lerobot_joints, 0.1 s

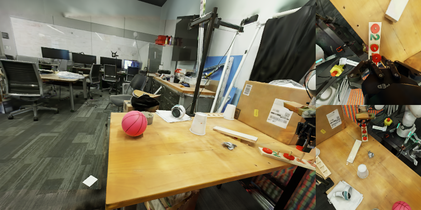R joints -35 -14 2 -150 1 137 93, 358 -230 79, 2 1 -100, 80 -60 1, 36. Camera 91 535 330, 91 -30 -29, -28 -95 13
{"j1.pos": -35.2, "j2.pos": -13.8, "j3.pos": 2.3, "j4.pos": -149.6, "j5.pos": 0.5, "j6.pos": 137.4, "j7.pos": 93.0, "grip.pos": 44}

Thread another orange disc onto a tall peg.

{"j1.pos": -36.1, "j2.pos": -13.4, "j3.pos": 1.9, "j4.pos": -149.6, "j5.pos": -0.8, "j6.pos": 137.2, "j7.pos": 92.5, "grip.pos": 0}
